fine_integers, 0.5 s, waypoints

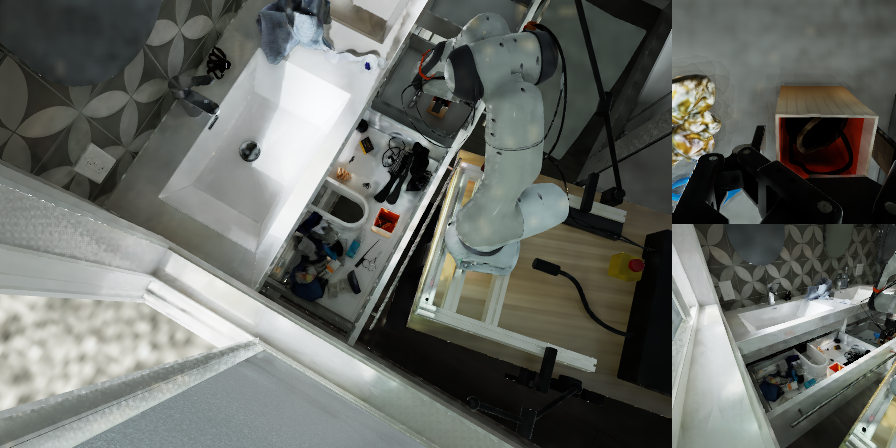R 195 -482 -225, 0 0 -100, 18 98 0, 88. Camera 303 345 1194, 7 -20 -98, -94 -33 0
19483,-48228,-22522,-2786,-31254,3,8760

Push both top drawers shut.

18482,-47099,-5696,-2766,-31393,-57,8818
